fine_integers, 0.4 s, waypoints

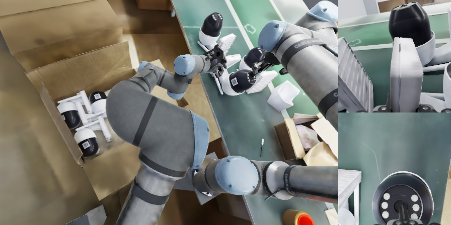R 314 -601 185, 0 0 -100, 4 100 0, 0. L 449 -567 93, 7 -92 -39, -99 -1 -16, 25. Camera 123 54 727, 25 -36 -90, -41 -88 24
31401,-60072,18498,638,31403,14,0,44949,-56681,9280,14614,-16065,11403,2524

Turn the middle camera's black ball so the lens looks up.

33305,-60086,18178,613,31416,48,1,44595,-56715,8482,14688,-16100,11205,20
